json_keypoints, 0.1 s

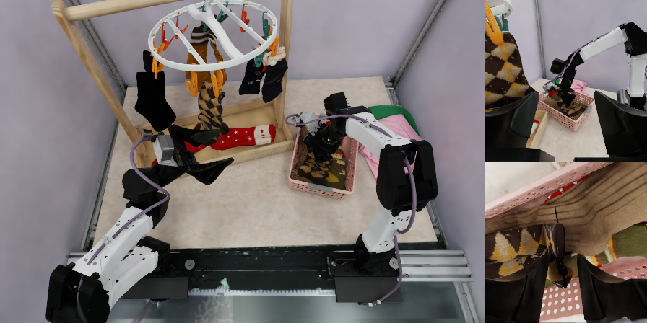R 353 -212 73, 20 30 -93, 81 -58 -1, 43. L 217 96 354, 36 -85 39, -92 -39 2, 84. Camera -158 16 955, 48 4 -88, 0 -100 -4
{"right": {"points": [328.7, -248.5, 184.9, 327.5, -193.9, 73.5, 378.7, -230.6, 72.8]}, "left": {"points": [173.4, 197.4, 306.7, 168.6, 75.8, 354.8, 264.9, 116.1, 352.9]}}

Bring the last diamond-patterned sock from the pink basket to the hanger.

{"right": {"points": [327.9, -245.9, 184.2, 327.6, -192.0, 72.5, 378.3, -228.5, 72.2]}, "left": {"points": [173.3, 197.4, 306.8, 168.4, 75.7, 354.8, 265.0, 116.1, 353.0]}}
